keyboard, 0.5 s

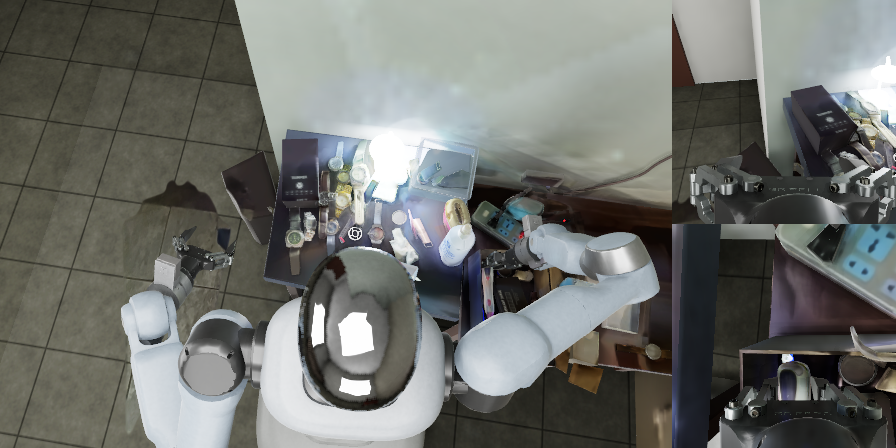R 461 1519 356, -27 96 0, 96 27 -4, 35. L -290 1191 362, 26 61 75, 95 0 -32, 103. Camera 1590, 0 95 31, 100 0 0

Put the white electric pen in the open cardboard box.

R> f26 z15
